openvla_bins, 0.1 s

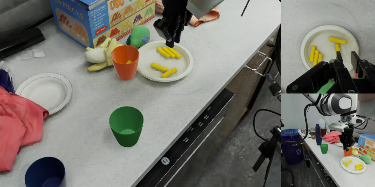R 83 -137 742, 0 62 78, -68 57 -46, 22. Camera 612, 0 -65 -76

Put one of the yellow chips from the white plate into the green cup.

134 121 141 129 132 132 59
